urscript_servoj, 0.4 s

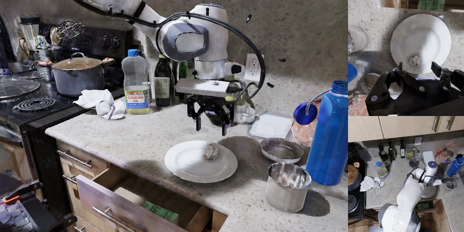R joints -2 28 -26 -103 12 131 -45, 595 -294 267, 2 -7 -100, -20 98 -7, 77. Camera 14 -646 624, 69 59 -42, 65 -76 0
servoj([-0.0357, 0.4935, -0.4585, -1.7926, 0.2100, 2.2784, -0.7938])
rq_move(32)

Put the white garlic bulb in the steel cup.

servoj([-0.0959, 0.5958, -0.4075, -1.6507, 0.2810, 2.1799, -0.8246])
rq_move(34)
